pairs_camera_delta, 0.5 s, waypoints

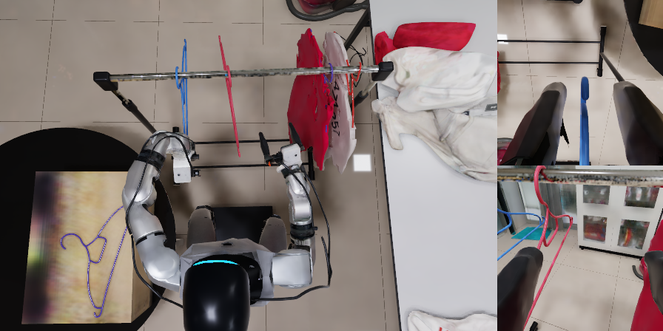R 79 -94 990, -32 -91 25, 95 -31 10, 77. L -193 -23 1094, -5 19 98, -100 4 -6, 32. Camera 1863, 3 -18 -98

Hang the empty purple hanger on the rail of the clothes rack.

R: position x=+0 y=+0 z=+0 rotation rx=+0.0 ry=-0.1 rz=+0.0 | L: position x=-39 y=+3 z=-47 rotation rx=-0.3 ry=-1.4 rz=-25.4 grip=-10
